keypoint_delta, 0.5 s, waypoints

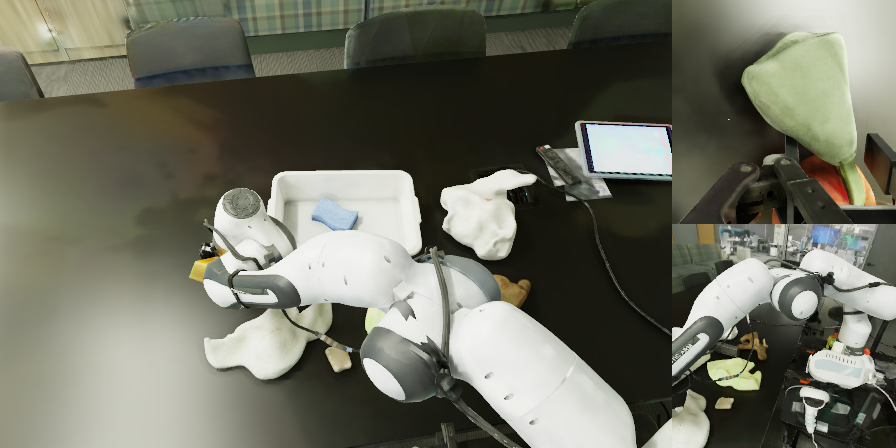R -258 1029 655, -26 95 18, -94 -29 18, 50. Camera 1073, 0 79 61, 100 0 0

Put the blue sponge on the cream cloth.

R542405489504501499496498501
